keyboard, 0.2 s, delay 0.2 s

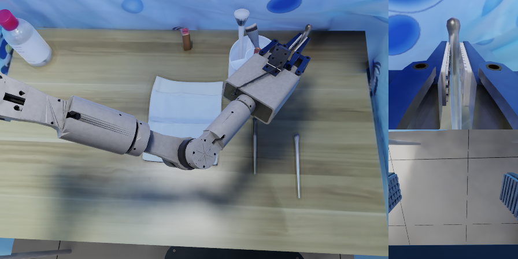R 515 637 128, -2 100 -1, 8 1 100, 81. L 181 536 363, 60 27 75, 79 -6 -61, 8. Camera 768, -5 94 33, 100 5 0

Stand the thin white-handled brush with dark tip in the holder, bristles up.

L> a5 r5 w7 i7 e1 l3 x8
